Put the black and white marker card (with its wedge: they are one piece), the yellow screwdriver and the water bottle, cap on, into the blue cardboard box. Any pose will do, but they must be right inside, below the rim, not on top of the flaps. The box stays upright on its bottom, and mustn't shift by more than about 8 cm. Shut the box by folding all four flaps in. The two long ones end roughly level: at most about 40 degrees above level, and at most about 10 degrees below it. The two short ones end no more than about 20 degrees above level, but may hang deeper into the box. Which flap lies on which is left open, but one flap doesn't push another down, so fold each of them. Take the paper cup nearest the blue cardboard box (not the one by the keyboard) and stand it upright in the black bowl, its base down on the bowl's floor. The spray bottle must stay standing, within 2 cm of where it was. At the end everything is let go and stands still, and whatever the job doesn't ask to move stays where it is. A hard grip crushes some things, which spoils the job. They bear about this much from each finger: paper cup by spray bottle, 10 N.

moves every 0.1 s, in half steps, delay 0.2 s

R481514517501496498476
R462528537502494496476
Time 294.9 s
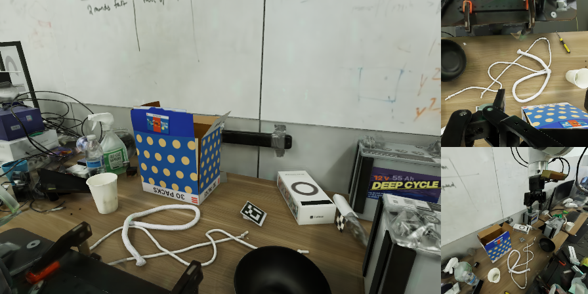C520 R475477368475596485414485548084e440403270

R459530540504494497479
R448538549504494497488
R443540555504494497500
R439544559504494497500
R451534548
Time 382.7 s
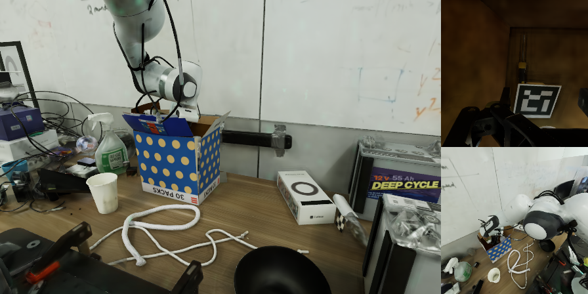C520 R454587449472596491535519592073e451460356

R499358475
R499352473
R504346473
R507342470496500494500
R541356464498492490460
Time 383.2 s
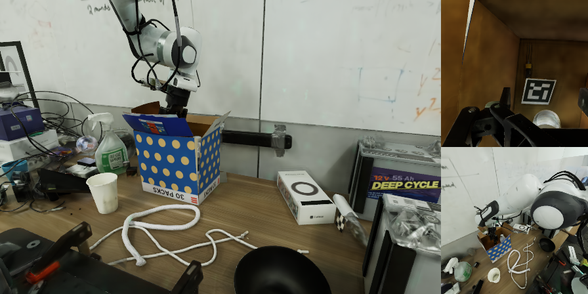C520 R454562449470595491535519592073e450446350

R572374456502484487460
R594418451502478486460
R601454450504474486460
R601480450504472486460
R575494458502478490460
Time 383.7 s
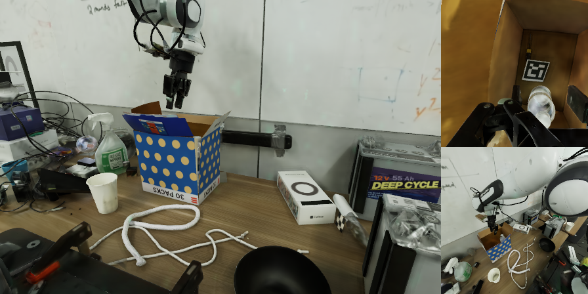C520 R463538447476597492529515594049e451434342

R573496464505478489465
R578494466508476488473
R590490465509472486483
R572488470508478488492
R574488466507480490500
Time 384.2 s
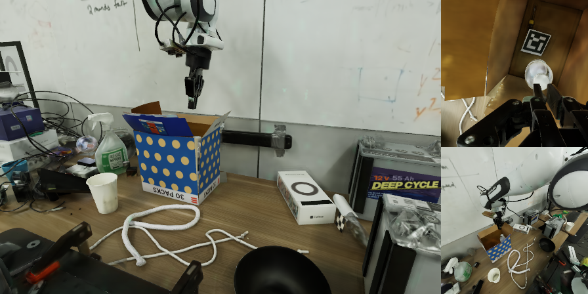C520 R479537442482598492517512598004e454431340

R578488466507480490500
R589490462508478488500
R571490467507482490500
R573492464504484491500
R573494462504484491500
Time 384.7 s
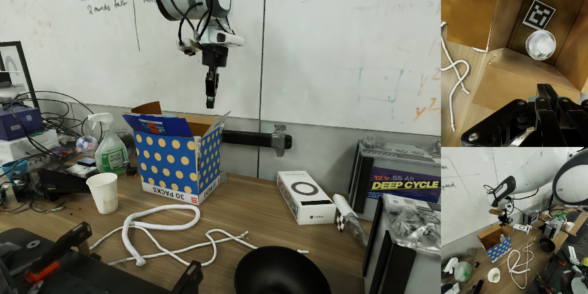C520 R494536438487599494507507600000e458429337

R583494460504482491500
R567496465503486493500
R554522470507480490500
R540548477509472486500
R525552479509474486500
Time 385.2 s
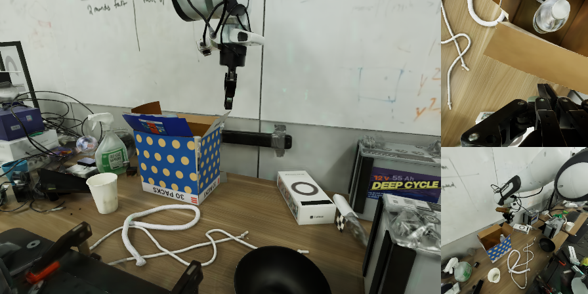C520 R507537433490599495500505600000e461429335

R494552490506472487500
R467546504506472487500
R440518518505472489500
R421496527504474491500
R434482522503480495500
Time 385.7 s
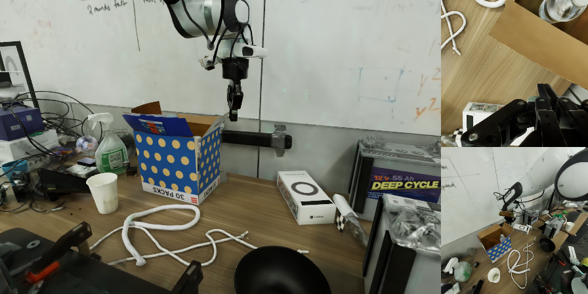C520 R509546431496600499486501599000e461428335

R432480521503472495500
R431484520502462496500
R424498519502450496500
R422510520502446496500
R431532520502442496500
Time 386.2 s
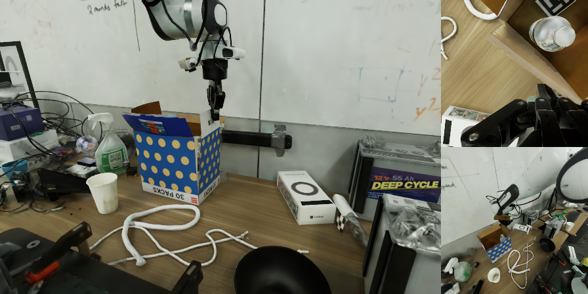C520 R495546437498600500470500595000e457428336

R440554518502442496500
R463572513502442496500
R480582508503442495500
R479534512504454495500
R472480518504466497500
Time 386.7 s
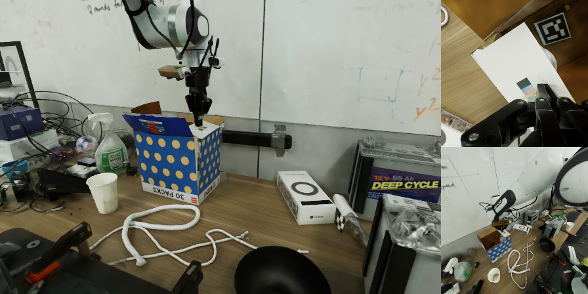C520 R482553440498600499440499580000e455430338

R438434533504472497500
R408408545504474497500
R386400550502472496500
R377400550499472497500
R393416544498476495500
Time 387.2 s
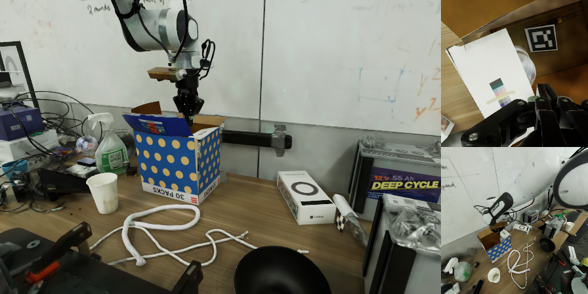C520 R471550445498600500426498567000e453431339

R413430539498480495500
R428442535498484495500
R455460525500490496500
R454470531500490496500
R447476537499490493500
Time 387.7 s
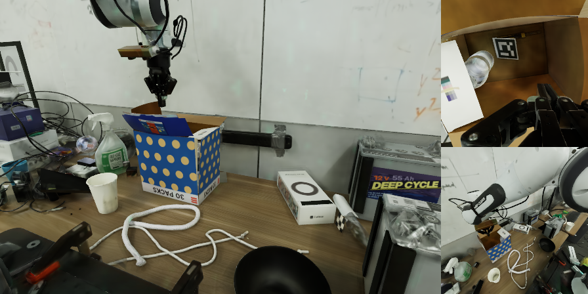C520 R450536453497600500417497556000e446430339

R432478545499490493500
R443484541501492494500
R441498545501494494500
R440510547501492494500
R435516553500492496500
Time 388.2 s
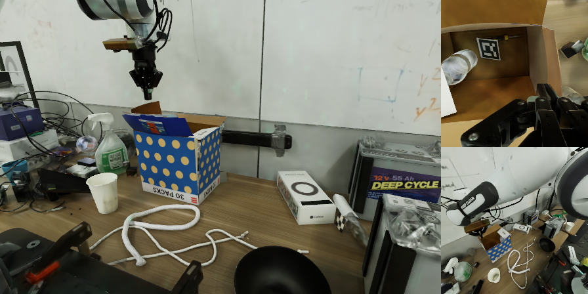C520 R437531457497600500413497550000e443432341

R453544544500490496500
R475568535501488494500
R497570525501488494500
R535552510503490495500
R562532496504490495500
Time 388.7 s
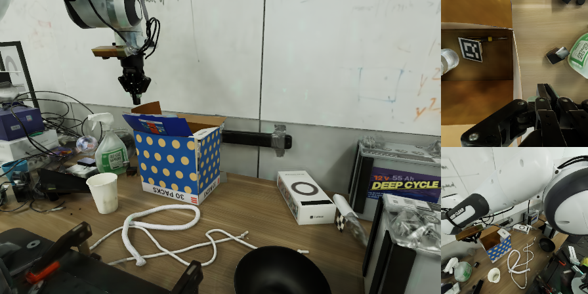C520 R427538462497600498410498544000e439439346

R565510493504492495500
R571512481504494497500
R568514473504494497500
R562516467504494497500
R544508472504496497500
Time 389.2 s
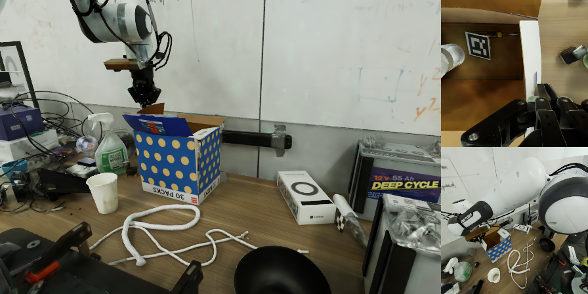C520 R435546461498600498409499542000e442441348

R531510477504496497500
R520512481504496497500
R517516484504494497500
R516516485504494497500
R517514488504494497500
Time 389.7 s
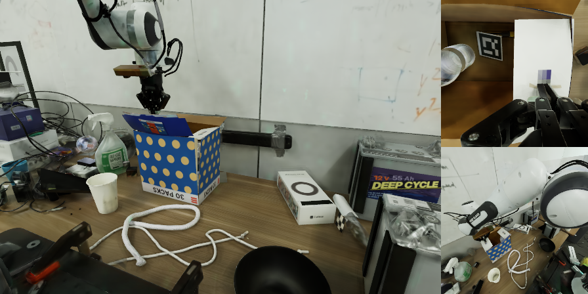C520 R442551458498600498409499542000e445440347

R515512492504496497500
R514510493504496497500
R513512495504496497500
R513512495504496497500
R512508497504496497500
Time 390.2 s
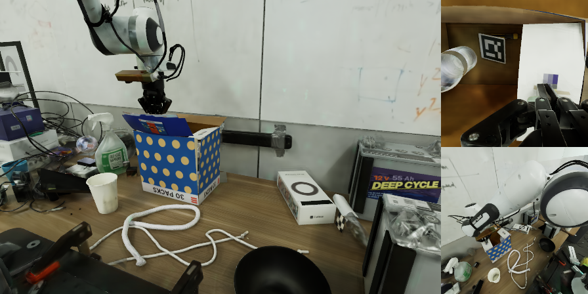C520 R444554457498600498409499542000e445440347

R512506499504494497500
R508502502504494497500
R508500502504494497500
R507500503504496497500
R507500503504496497500
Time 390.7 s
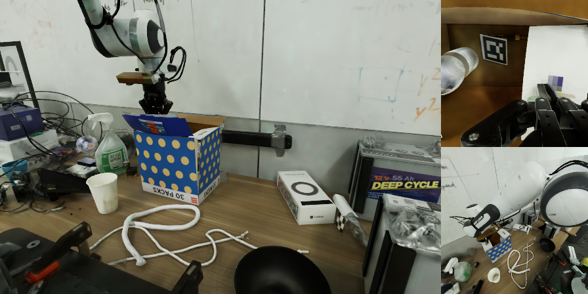C520 R444556456498600498409499542000e446440347

R506500501504496497500
R504498500
hold
R499496497
R497494496
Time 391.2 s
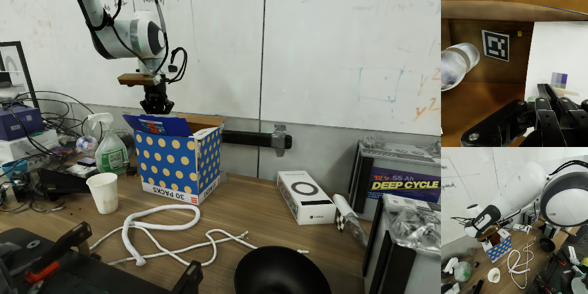C520 R446556456499600500409499540000e446440347

R497494496
R497494496
R499496497
hold
hold
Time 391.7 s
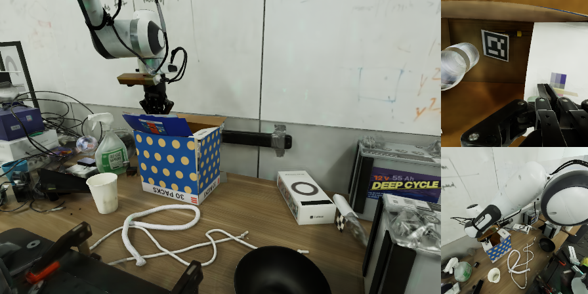C520 R445556456499600500408499540000e446440347

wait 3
R514482489495502502500
R527462475491502505500
R546464455483502508500
R558470439478504509500
R557482432476504513500
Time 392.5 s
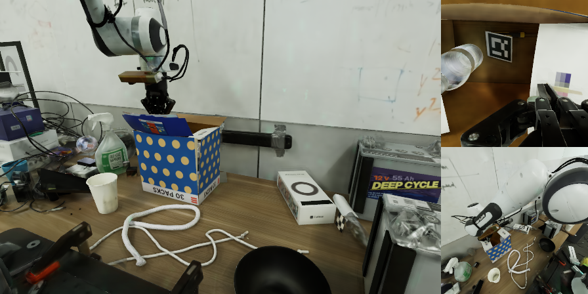C520 R448554455499600498409500541000e447438346

R539516432481504513500
R521546437483502512500
R504554449489502510500
R489568457491502509500
R482578472497502507500
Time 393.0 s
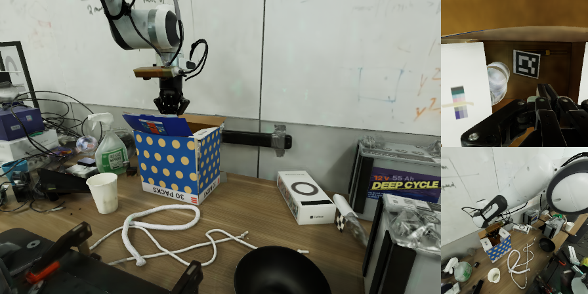C520 R460554443495599486409501542000e453436344

R482574482499500506500
R478570476
R476564471
R475544468
R475526468
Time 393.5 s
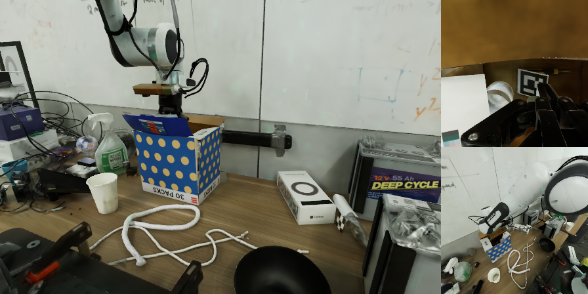C520 R458566436494598483409501542000e453437344

R476510471
R476498471
R477492469
R476492467
R486480491
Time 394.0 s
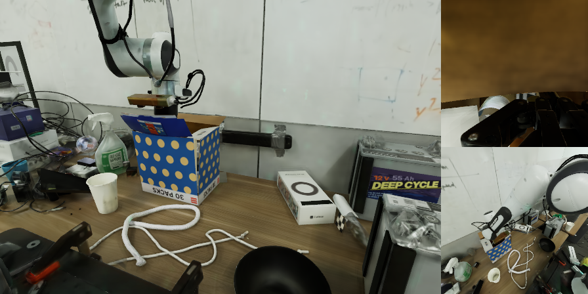C520 R455572430493598484409501541000e453436344

R499468517
R506438534501506503500
R510412540499506502500
R513388542498506504500
R514376540496506503500
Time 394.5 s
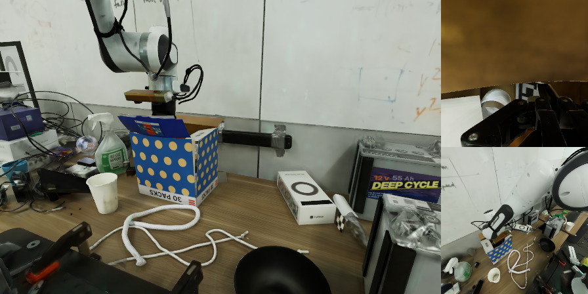C520 R455567430494599485409500540000e452433341

R509408528496504503500
R502448519496504503500
R498482510496504505500
R497502507496504505500
R497504507496504505500
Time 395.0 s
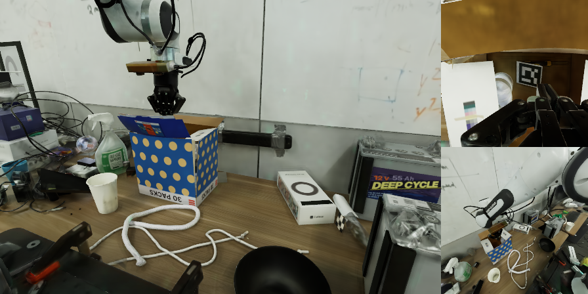C520 R457549434494599485409501541000e452428337

R496504509497504505500
R498504510
R498504513
R498504508
R499502506
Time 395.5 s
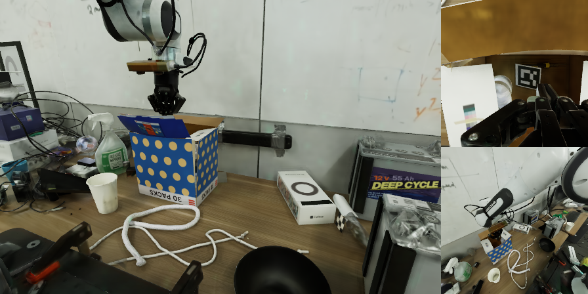C520 R457549434492598484410499543000e452428337

hold
hold
hold
hold
hold
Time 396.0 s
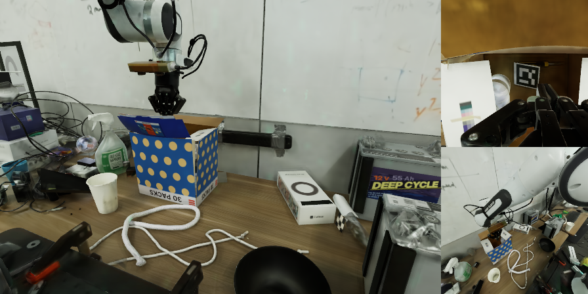C520 R457550436491598484410499543000e452430338

R510474507505500504540
R520448514510502507540
R543444531521504517540
R560448542530506525540
R555464533525504521540
R560476537529506523540
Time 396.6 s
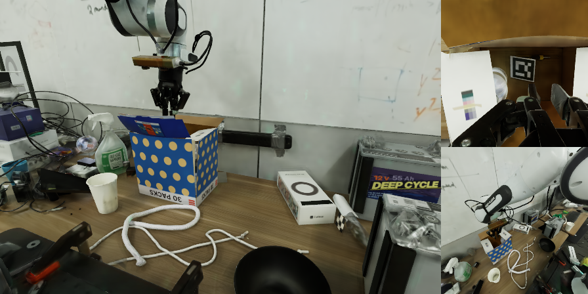C520 R459545439486598490410492543023e454429337

R556482546533506524540
R538488540528504520539
R548492543530504521531
R553498552533506524522
R542500547528506520514
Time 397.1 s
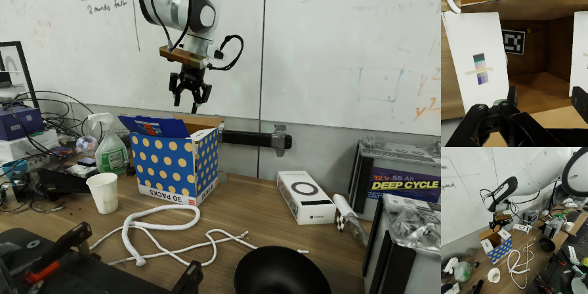C520 R471540446471595507414471543065e462428335

R553504552530506521505
R560506560533506524500
R546506553528506520500
R558508556530508521500
R563508563535508525500
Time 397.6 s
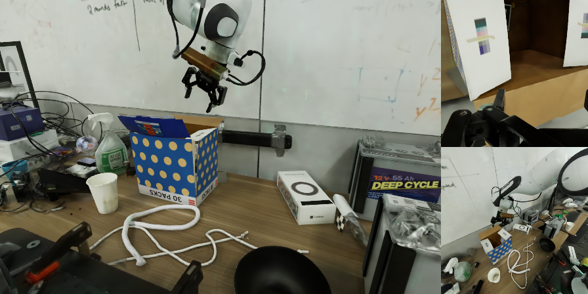C520 R480539454457587524422451538083e470432335

R549506554528506520500
R558508559530508521500
R565506564533508524500
R549502554527508522500
R549526552525506521500
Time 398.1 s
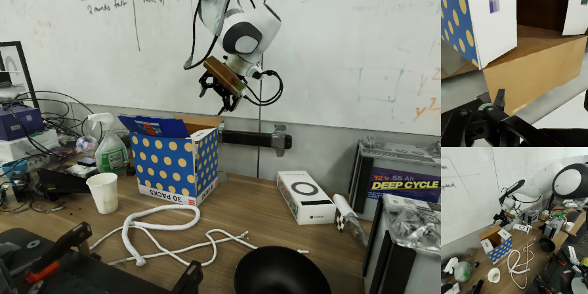C520 R490540462447575540431435530083e481440336

R545546550525506521500
R532544544520504518500
R507556541514504513500
R485562537509504509500
R476548533506504505500
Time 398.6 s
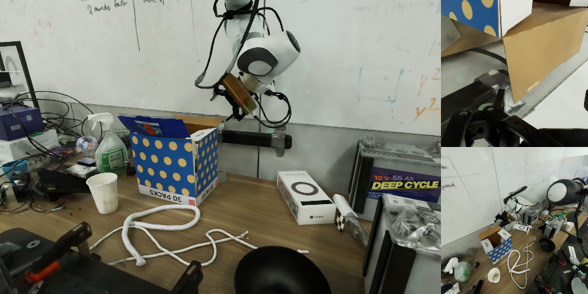C520 R498547469440562551440423522083e489452338

R463536536
R455526539
R469484532502506496500
R485448522502506496500
R501414503501506498500
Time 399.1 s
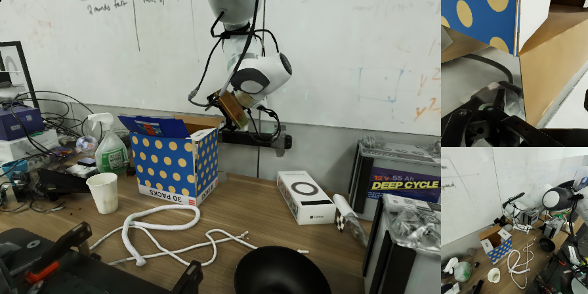C520 R490556473437558552442421519083e489460341

R506394483498506499500
R496394452496506500500
R481400423495506502500
R469426397493504501500
R462448380491504500500
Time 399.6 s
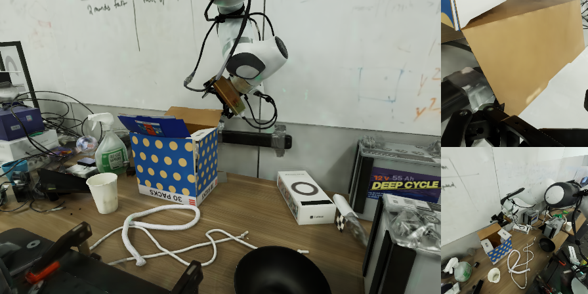C520 R489542475439557555441421516083e487453340

R466472393492504498500
R459494394493504497500
R452510395494504495500
R458514411494504493500
R453530413494502493500
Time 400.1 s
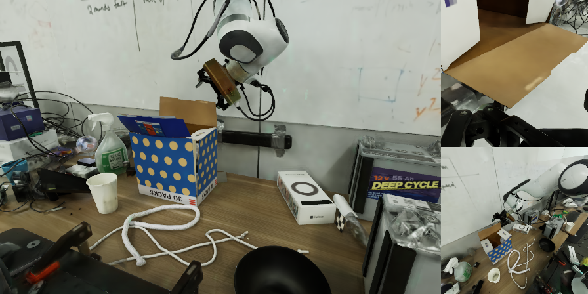C520 R483533462437555554444419518083e486438331

R448540418494504493500
R457536431496504494500
R462550435496504494500
R467562440496502494500
R476554449496502494500
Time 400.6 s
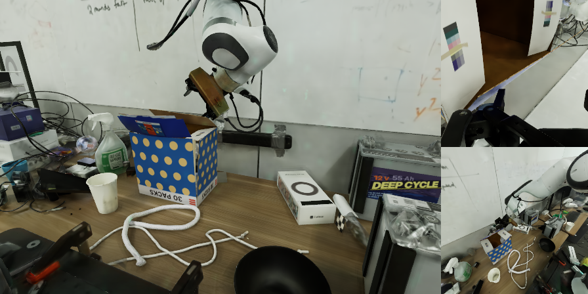C520 R475540452437556554444419518083e484433327

R475512450490502489460
R471468453488502483460
R458446445480502473460
R446438428472500465460
R447450424471500464460
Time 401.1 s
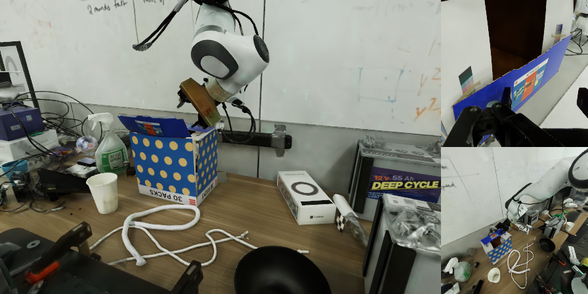C520 R469544447438558553442421519067e482430326

R445456414469502463460
R451462408466502460460
R464472412469504463464
R467474407471504462473
R467474402473506463482
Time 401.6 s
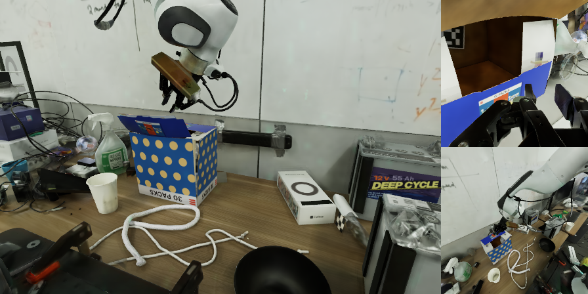C520 R457535439448575541429435526023e467418319

R468478399475506464491
R470482391477506465500
R474488386481506466500
R477494381482506467500
R491498403486506473500
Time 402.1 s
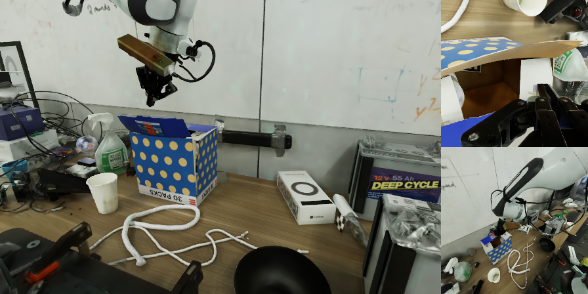C520 R447531426461588528418453533000e455410310

R494514409482504467500
R497530412477504460500
R502554435470502455500
R503568457469502454500
R514562498472502460500
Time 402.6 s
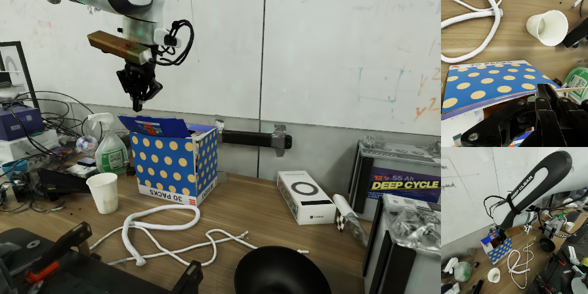C520 R443533412477596516411472537000e448407303

R521552534477502469500
R531526570486502482500
R539508591494504490500
R535498581498504495500
R536498583500504496500
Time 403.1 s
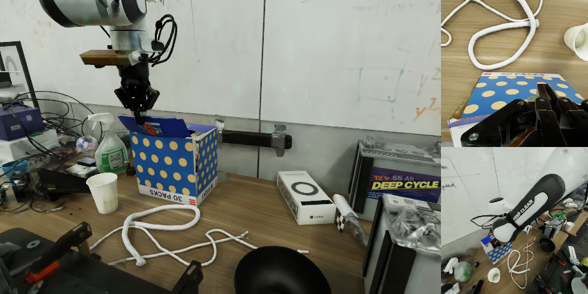C520 R445541412497600500407497538000e451410311

R533500584
R526502572
R525518574
R525528569
R524534567
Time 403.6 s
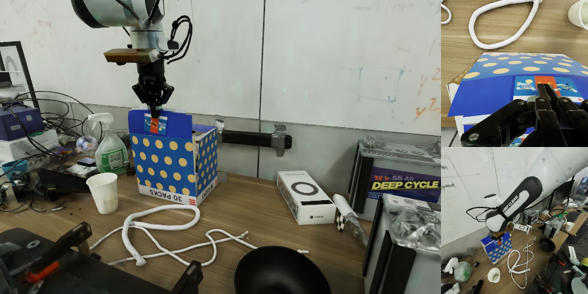C520 R452540426497600500408497539000e456416321

R516528550
R512530541
R509530533
R507528528
R507526523501502494500
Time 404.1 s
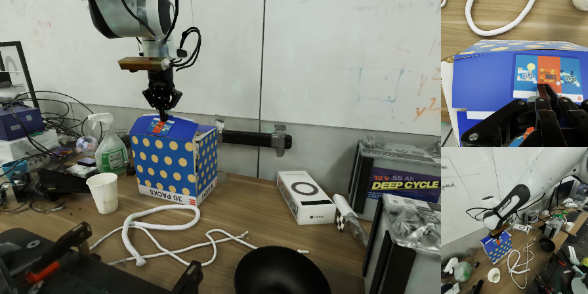C520 R456545434497600499408497538000e460422329

R506522520501502494500
R504518520503504495500
R504516520503504495500
R504516520503504495500
R504516520503502495500
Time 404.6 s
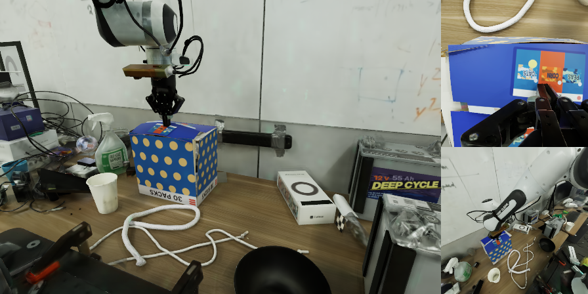C520 R457550437497600499408498538000e461426333

R503512517503502495500
R502506514503502495500
R501502512503502495500
R502500510503504495500
R501500507503504495500
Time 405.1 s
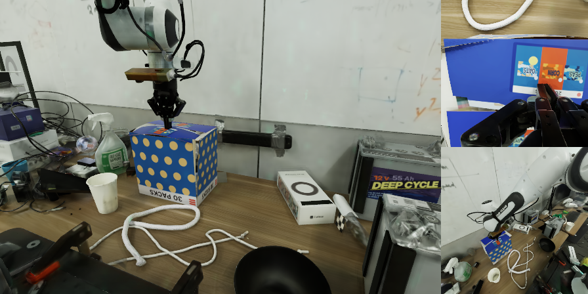C520 R457552438497600498408498538000e461428334

R501500507503502495500
R499500506
R498500504
hold
hold
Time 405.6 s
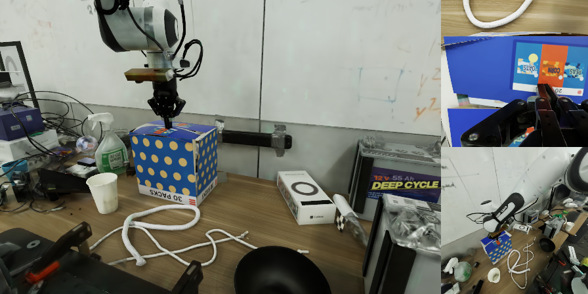C520 R458552439499600499408500539000e461428335

hold
hold
hold
hold
hold
